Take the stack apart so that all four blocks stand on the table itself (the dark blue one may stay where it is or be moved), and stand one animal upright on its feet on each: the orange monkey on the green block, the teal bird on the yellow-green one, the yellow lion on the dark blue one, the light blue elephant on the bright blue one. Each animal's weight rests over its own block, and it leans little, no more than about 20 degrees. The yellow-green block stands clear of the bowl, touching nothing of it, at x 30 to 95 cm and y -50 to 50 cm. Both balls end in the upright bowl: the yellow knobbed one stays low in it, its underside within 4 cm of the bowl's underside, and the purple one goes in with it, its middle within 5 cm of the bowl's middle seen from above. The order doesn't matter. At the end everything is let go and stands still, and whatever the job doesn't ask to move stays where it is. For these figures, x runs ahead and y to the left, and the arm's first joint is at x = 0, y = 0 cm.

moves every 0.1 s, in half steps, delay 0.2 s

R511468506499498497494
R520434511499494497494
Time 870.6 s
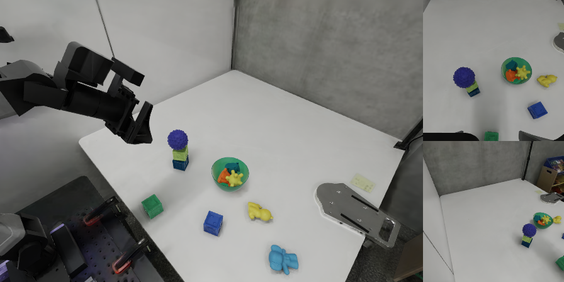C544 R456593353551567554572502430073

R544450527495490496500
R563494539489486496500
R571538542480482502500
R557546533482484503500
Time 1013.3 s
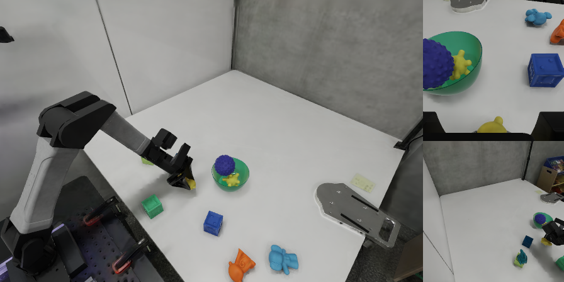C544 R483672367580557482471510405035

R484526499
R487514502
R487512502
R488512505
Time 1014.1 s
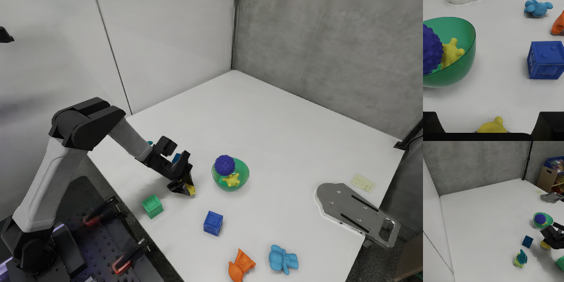C544 R482680366580557481471508405035

R494498511
R494498511
R494498511
R491498508503496503525
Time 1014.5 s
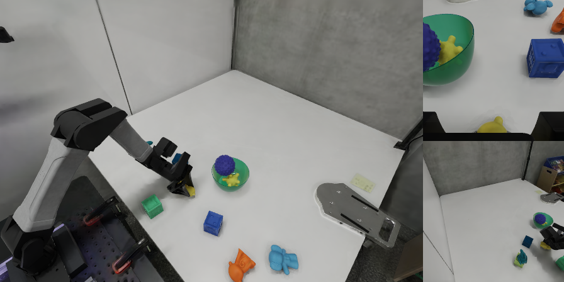C544 R482681366580557481471508405035

R492500506501498503525
R492500504501498503515
R495498503
R496500501
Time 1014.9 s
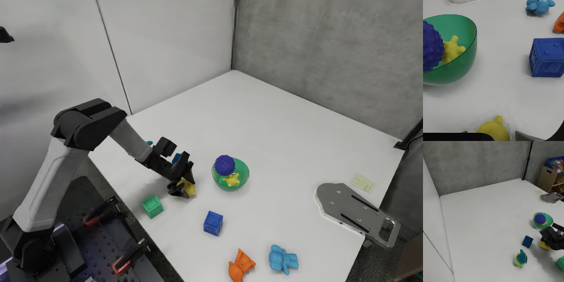C544 R482681367580557482472509405062

hold
hold
R500496500
R500494500
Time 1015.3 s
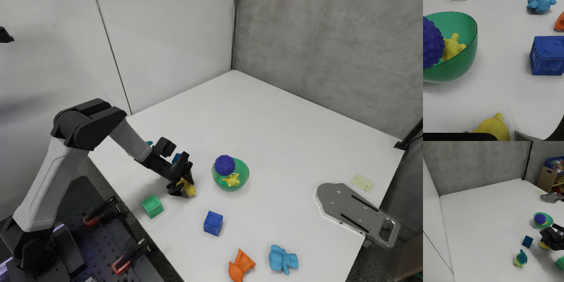C544 R481681367580558482472509404060

R502494501
R502494501
R504494501
R504494501
R502494501
R502494501
R502494501
R502494501
R504494501
R503494503
R502496501
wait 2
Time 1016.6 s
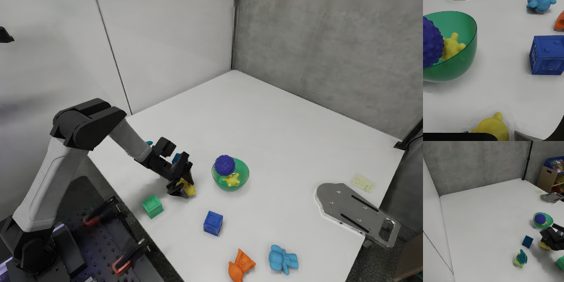C544 R481681367580558482472509404060

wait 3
R501456511508498494500
R501412523516496488500
R497398528519496487500
R492408531518494489500
R489438526515492501500
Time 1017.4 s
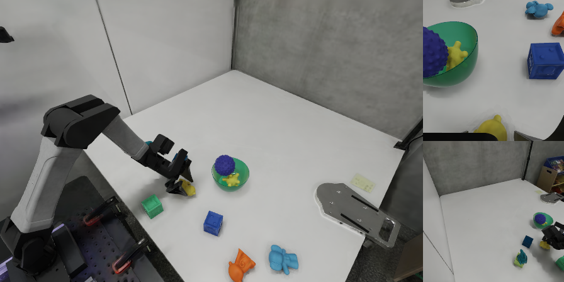C544 R481673367581556485473514405060

R493460523511494510500
R500506513508496528500
R511540512507500538500
R523546514513504544500
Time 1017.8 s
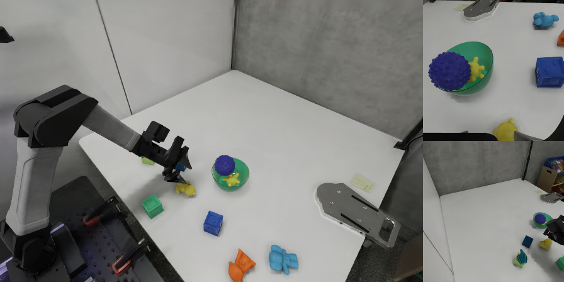C544 R480662371581558491476520405060

R525556512514508549500
R514558509514510553500
R507550511517510552500
R506536515522512549500
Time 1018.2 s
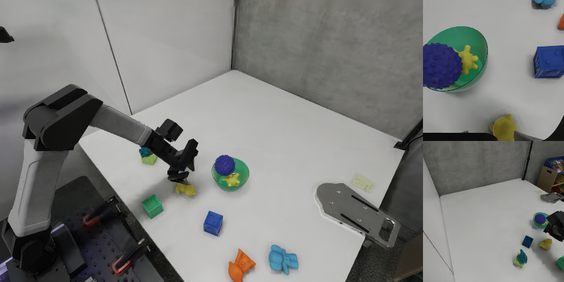C544 R482664370566575490468516406060

R506528515522514547500
R503522509522516549500
R500520506520518549500
R500514506521520547500
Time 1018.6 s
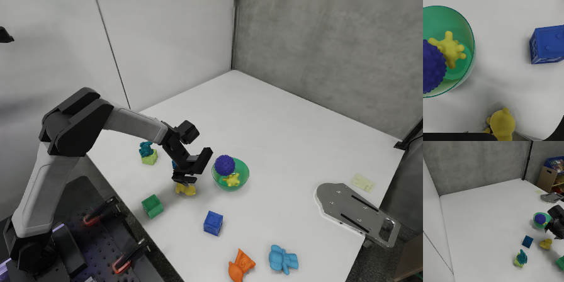C544 R483666369544589492458513410060

R499510508521522545500
R498504506521524545500
R498502506523524545500
R498504506522524543500
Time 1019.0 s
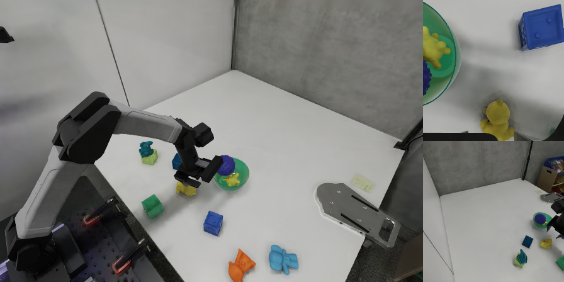C544 R482663368521598496446508416060

R496506505520524542500
R496522507513518532500
R496536511510512520500
R497544510506508515500
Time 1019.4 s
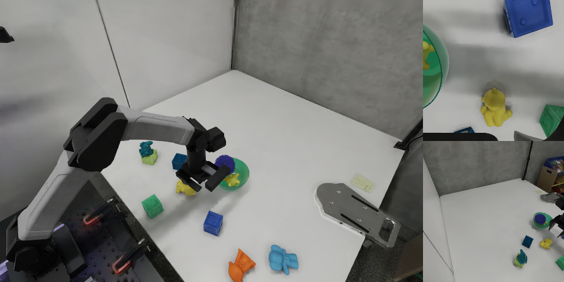C544 R482659367500600504435503424060

R494548504502506513500
R496550501500504513500
R498548499499504510500
R503542499498504508500
